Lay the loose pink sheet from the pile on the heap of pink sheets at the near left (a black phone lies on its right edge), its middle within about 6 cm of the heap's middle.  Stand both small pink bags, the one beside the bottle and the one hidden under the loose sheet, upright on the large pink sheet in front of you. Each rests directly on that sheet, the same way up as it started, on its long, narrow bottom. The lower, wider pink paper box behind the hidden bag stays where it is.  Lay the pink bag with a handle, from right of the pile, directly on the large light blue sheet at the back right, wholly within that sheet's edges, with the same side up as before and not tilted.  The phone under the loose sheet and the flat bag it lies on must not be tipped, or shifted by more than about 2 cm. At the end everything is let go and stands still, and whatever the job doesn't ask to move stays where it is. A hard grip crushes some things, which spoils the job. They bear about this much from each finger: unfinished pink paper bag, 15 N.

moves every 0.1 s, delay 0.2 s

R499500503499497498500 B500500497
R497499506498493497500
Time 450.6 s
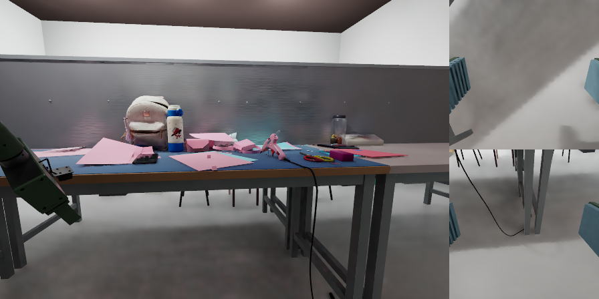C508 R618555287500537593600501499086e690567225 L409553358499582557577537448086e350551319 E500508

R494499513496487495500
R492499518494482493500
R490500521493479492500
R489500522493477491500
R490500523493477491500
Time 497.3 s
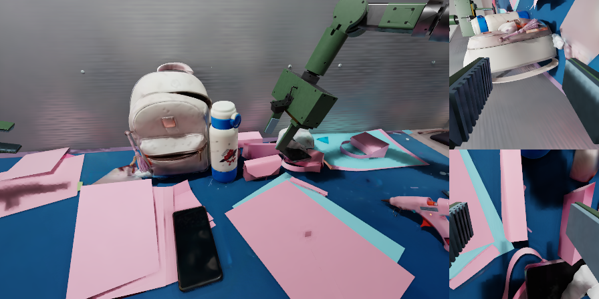C535 R529568359466594499474492596067e621500310 L389553337590534526464593505053e310563244 E500534

R498500499
hold
hold
R499506499
R499512499
R498523500500500500495
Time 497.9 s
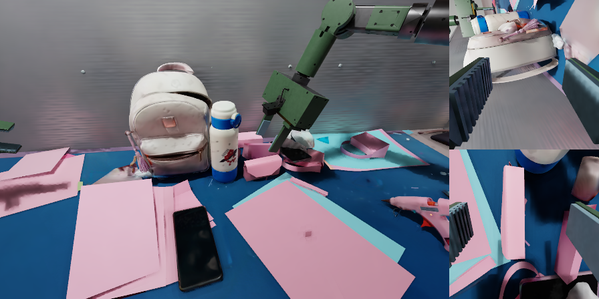C535 R526568358465594497469492595067e618502312 L389553337590534526464593505053e310563244 E500534

R497532500500499500495
R497531500
R497529500
R498523499500500500483
R500517499500500500483
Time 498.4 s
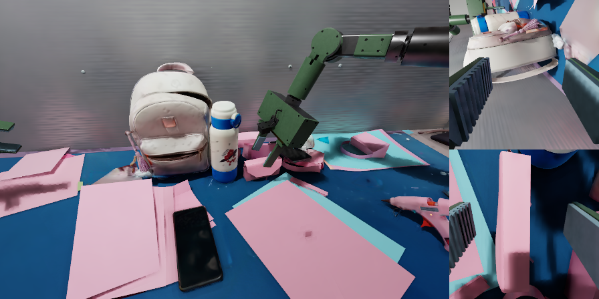C535 R524582358465594497468491594064e618506315 L389553337590534526464593505053e310563244 E500534

R500513500500500500483
R500511500500500500487
R500507500500501500494
hold
hold
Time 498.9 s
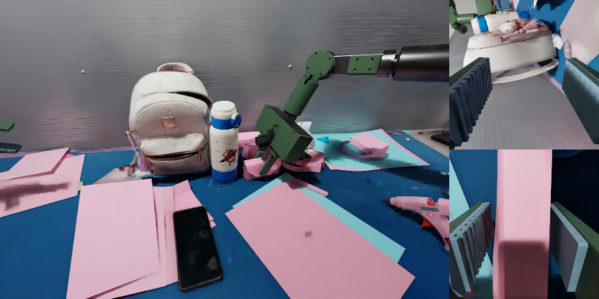C535 R524590357465594497468491594037e618509317 L389553337590534526464593505053e310563244 E500534

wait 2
R500499501500500500495
R500499501500500500495
R500500500500500500493
R500500500500499500493
R500500500500499500493
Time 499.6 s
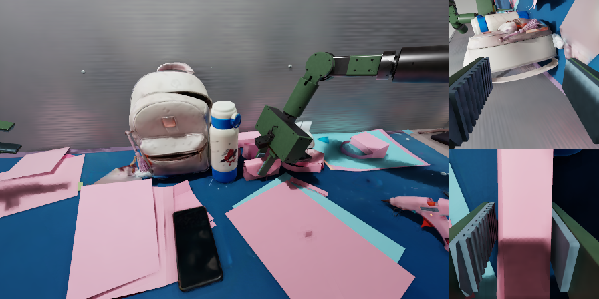C535 R523591357465594497468491594031e618509317 L389553337590534526464593505053e310563244 E500534

R500500500500500500493
R500499500500500500493
R500499500500500500493
R500500500500500500495
R500500500500500500495
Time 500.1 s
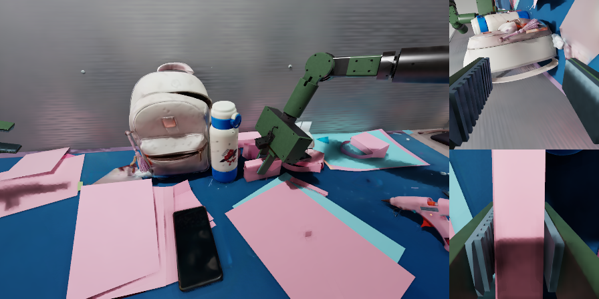C535 R524591357465594497468492594023e618509317 L389553337590534526464593505053e310563244 E500534

R499494499500500500506
R497488499
R498479499
R499472500
R499478500
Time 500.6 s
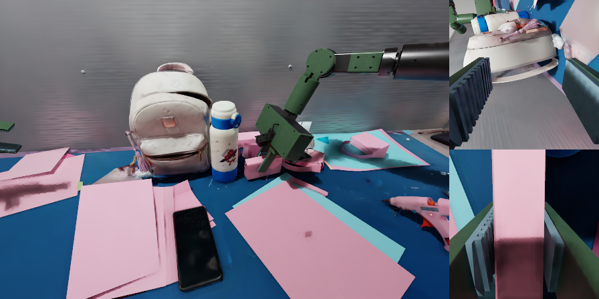C535 R524588357466594497468492594023e618508317 L389553337590534526464593505053e310563244 E500534

R500485500
R500492500
R500498500
hold
hold
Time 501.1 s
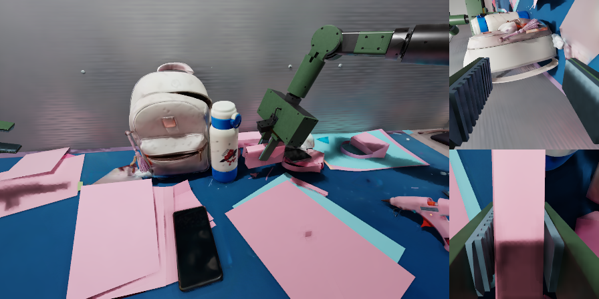C535 R524579358465594497469492595023e618505314 L389553337590534526464593505053e310563244 E500534

R501499494
R503498488500498500500
R506497478500497500500
R508497469500496500500
R511496458500494500500
R513496452500493500500
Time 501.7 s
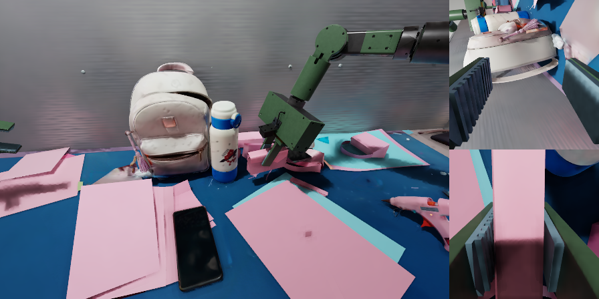C535 R525579350466594495464492593023e621503312 L389553337590534526464593505053e310563244 E500534

R514497450500493500500
R514499448500492500500
R512501456500493500500
R510502465500495500500
R506504478
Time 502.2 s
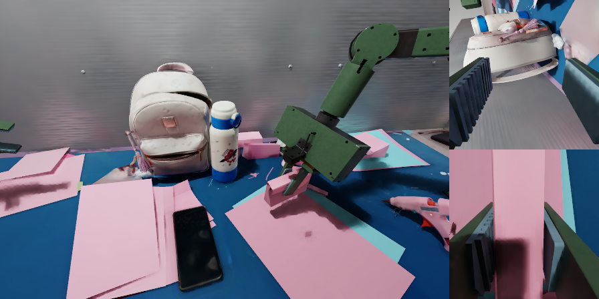C535 R532578324468594491452492587023e632499303 L389553338590534526464593505053e310563244 E500534

R503506489
R501504495
hold
hold
hold
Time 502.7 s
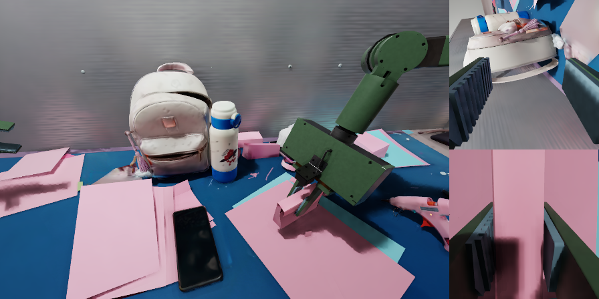C535 R534580315467594489449492586023e636498300 L389553337590534526464593505053e310563244 E500534

R500506500
R500513500
R501519500
R501522500
R500517500
R500511500
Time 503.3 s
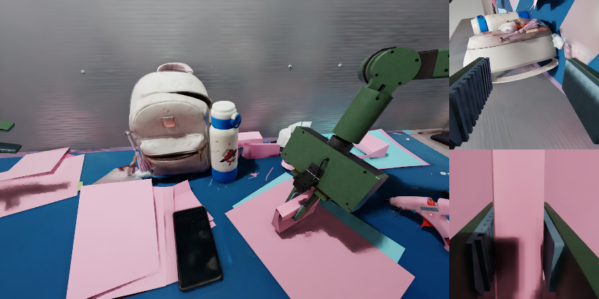C535 R534585315467594490449491586023e636499301 L389553337590534526464593505053e310563244 E500534

R500506500
hold
hold
hold
R500499500500500500523
